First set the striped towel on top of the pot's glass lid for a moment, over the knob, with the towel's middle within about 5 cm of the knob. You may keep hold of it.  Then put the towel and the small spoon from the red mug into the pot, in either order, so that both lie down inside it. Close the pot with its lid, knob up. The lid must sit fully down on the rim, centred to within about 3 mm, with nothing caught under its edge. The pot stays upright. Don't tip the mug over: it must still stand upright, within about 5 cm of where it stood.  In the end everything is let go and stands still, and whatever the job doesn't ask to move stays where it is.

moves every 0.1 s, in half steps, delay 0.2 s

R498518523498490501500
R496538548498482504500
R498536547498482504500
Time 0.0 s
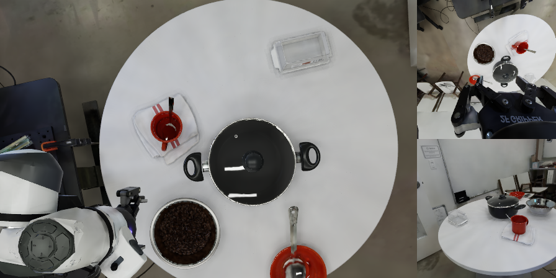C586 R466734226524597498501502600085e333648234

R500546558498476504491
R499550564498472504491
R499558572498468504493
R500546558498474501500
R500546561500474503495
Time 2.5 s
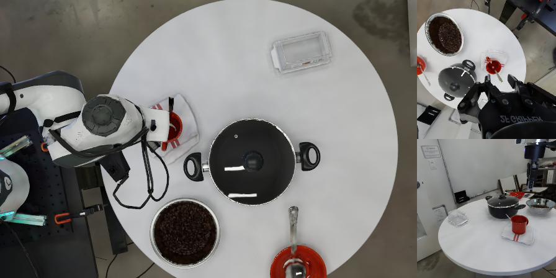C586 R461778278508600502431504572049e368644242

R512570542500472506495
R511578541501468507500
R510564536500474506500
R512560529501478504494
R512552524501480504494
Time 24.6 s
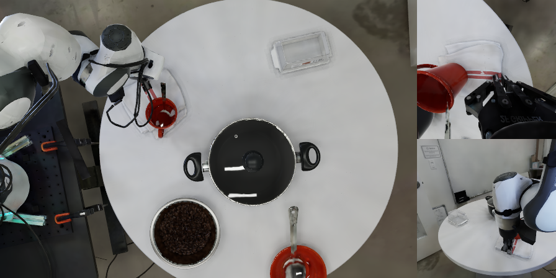C586 R450840321505599491453510588009e402679291

R502494496
R502494496
R502494496
R502496496
R500496497
R500496497
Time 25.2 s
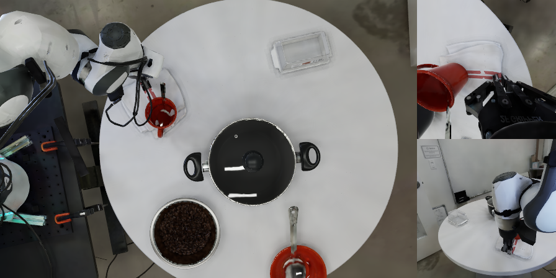C586 R450840320505599491453511588009e401678292

hold
hold
hold
hold
hold
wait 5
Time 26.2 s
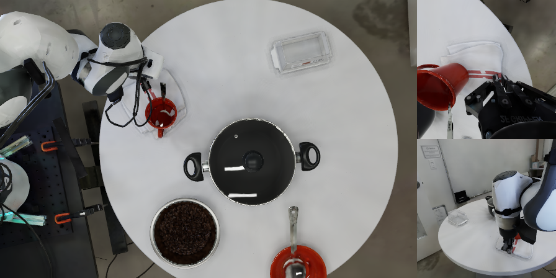C586 R450839320505599491454511588009e401678291

hold
hold
R500502503500498500521
R500502503500498500521
R500502503500498500521
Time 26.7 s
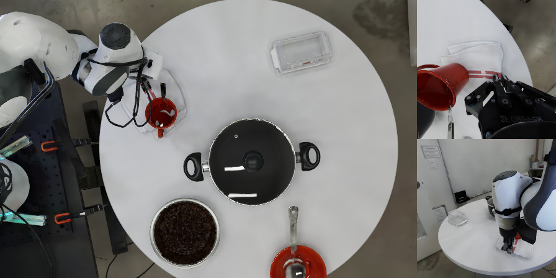C586 R450839320505599491454511588014e401678291

R500502503500498500512
hold
hold
hold
hold
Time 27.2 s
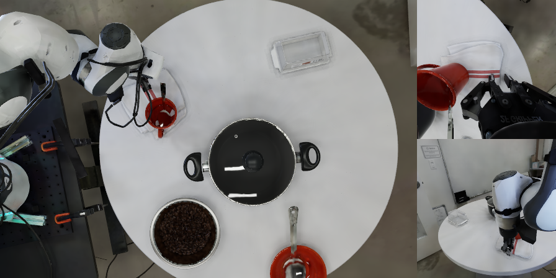C586 R450839320505599491453511588031e401678291

hold
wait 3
R503474500503494500500
R503446500504486502500
R502406499505478503500
R498374494505472506500
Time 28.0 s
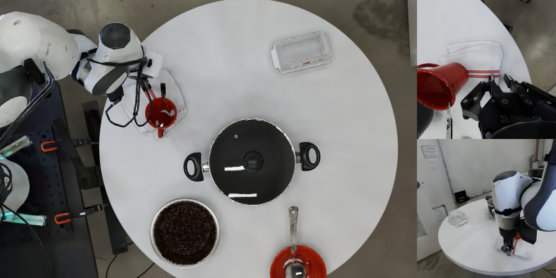C586 R451837321505600492449510586031e401674288

R496356477507466508500
R496350461507460508500
R501378433507460508500
R505410417504464507500
R504440412502468506500
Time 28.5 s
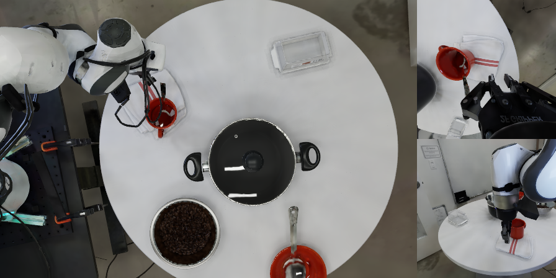C586 R453817319504600497433505574031e398664277

R498468436501478504500
R497484450501484504507
R495492460501486504507
R498496464501488504506
R500496466503490503500
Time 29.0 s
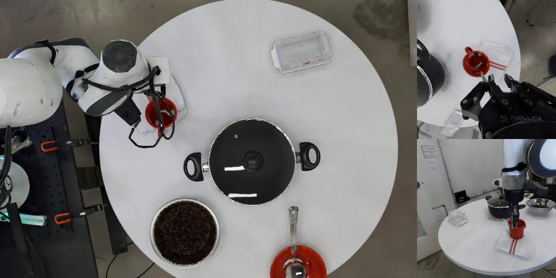C586 R456811307502600499422502563038e397657265

R502494472503494503500
R500492476504496502500
R500492482504496502500
R498492483
R500492484504498502500
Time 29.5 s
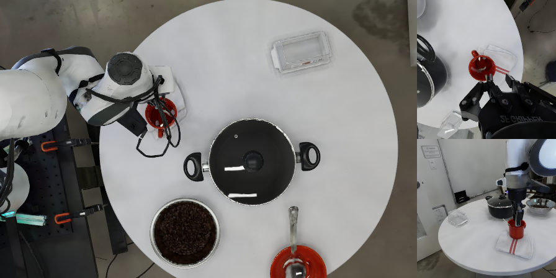C586 R457811301500600499418501558038e398657262

R498492489
R498492494
R496492498
R496492501
R494492502
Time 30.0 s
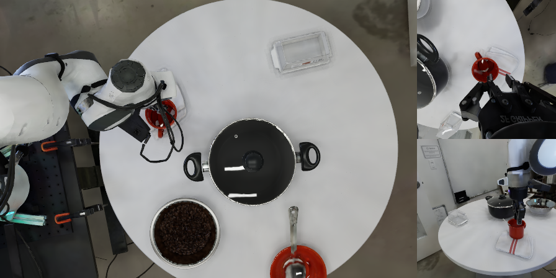C586 R458812299499600499417500556038e398657261

R494492502
R496492501
R497494500
R499496498
hold
